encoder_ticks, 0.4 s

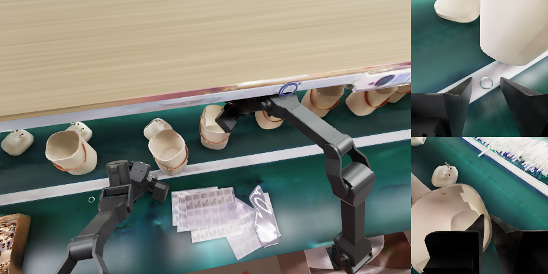R joints 24 125 114 -41 -14 -18, 503 -42 150, 45 46 -77, 72 -69 1, 6. L joints -1 92 36 3 17 23, 352 252 14, 56 -31 -77, -50 -87 -1, 42. Camera 55 101 822, 46 -8 -88, -17 -99 0
2321,3473,3348,1579,1892,1848,6,2038,3100,2456,2078,2246,2312,42

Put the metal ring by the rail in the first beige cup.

2321,3473,3348,1579,1892,1848,0,2036,3101,2456,2080,2249,2312,11
